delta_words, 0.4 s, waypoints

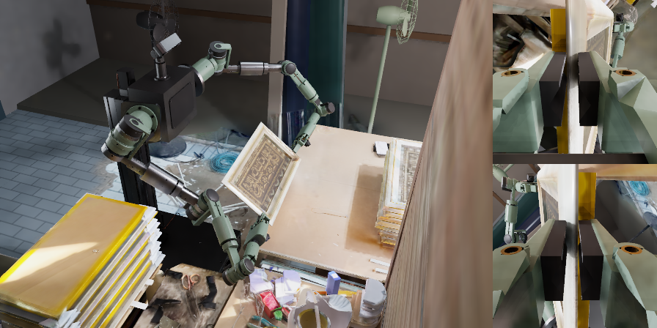R 63 1180 1335, 18 19 96, -65 76 -3, 8. L 242 1181 1845, -46 21 -86, 49 -75 -45, 8. Camera 1272, 0 56 83, 100 0 0

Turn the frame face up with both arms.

R right 45 down 1 near 10 tipnear 18 ccw 4 tipright 21 close 8 L right 48 up 1 near 13 cw 5 tipright 28 close 8
